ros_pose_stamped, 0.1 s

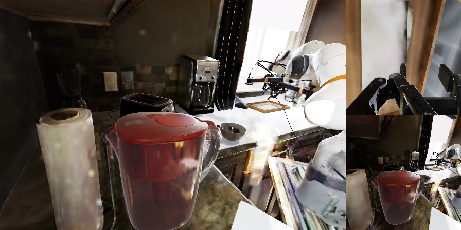R 864 100 79, 29 30 -91, 53 74 41, 51. Camera -597 331 395, 87 32 -37, 37 -93 4
pose: {position: {x: 0.8640, y: 0.0998, z: 0.0791}, orientation: {x: 0.302, y: 0.929, z: 0.192, w: 0.093}}
gripper: {position: 0.0514}

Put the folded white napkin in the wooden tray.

pose: {position: {x: 0.8407, y: 0.0837, z: 0.1261}, orientation: {x: 0.304, y: 0.930, z: 0.187, w: 0.086}}
gripper: {position: 0.0597}
